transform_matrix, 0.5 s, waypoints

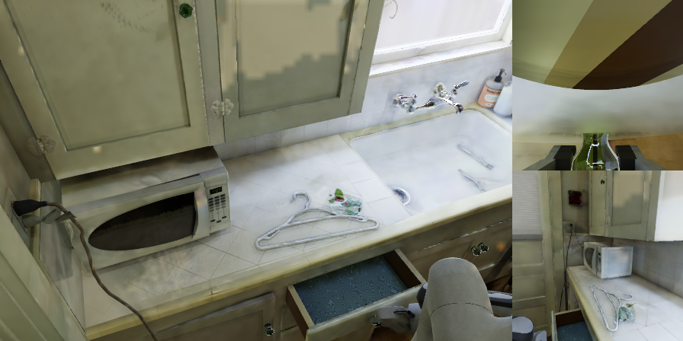R 188 -125 -145, 68 54 -50, -18 -53 -83, 28. Camera -38 544 1033, 57 -47 -67, -63 -77 0
matrix: 0.711 -0.183 0.679 0.188 -0.652 -0.533 0.540 -0.125 0.263 -0.826 -0.498 -0.145; gripper: 0.028

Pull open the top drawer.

matrix: 0.716 -0.179 0.675 0.177 -0.648 -0.529 0.548 -0.122 0.259 -0.830 -0.495 -0.145; gripper: 0.056
